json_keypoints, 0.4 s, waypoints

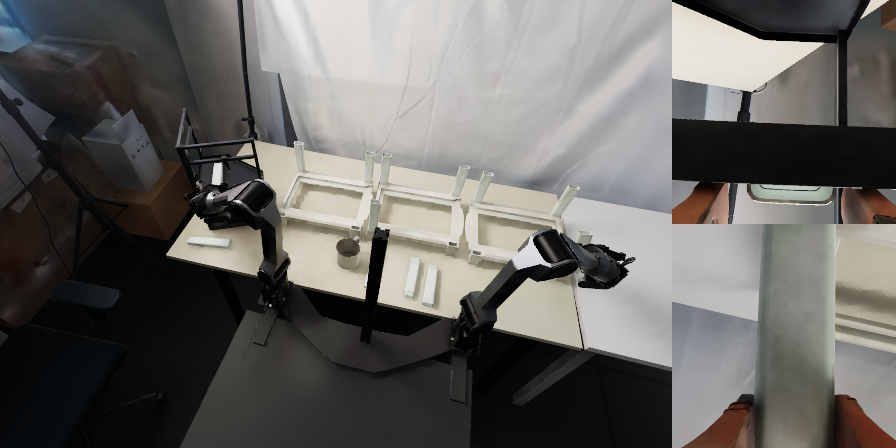R 300 -608 170, 83 -11 -54, 0 98 -21, 34. L 233 595 195, 79 35 -50, -42 91 -2, 50. Camera -542 -38 1048, 64 17 -75, 25 -97 0
{"right": {"points": [199.8, -594.2, 235.4, 299.7, -634.4, 175.8, 299.7, -581.4, 164.6]}, "left": {"points": [138.3, 553.0, 255.2, 218.8, 627.0, 194.8, 247.8, 563.7, 195.9]}}

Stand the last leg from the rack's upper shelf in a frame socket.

{"right": {"points": [214.8, -573.6, 222.2, 314.1, -594.5, 157.4, 313.9, -574.8, 153.9]}, "left": {"points": [153.1, 560.3, 247.5, 233.9, 632.7, 186.9, 261.0, 574.3, 187.4]}}
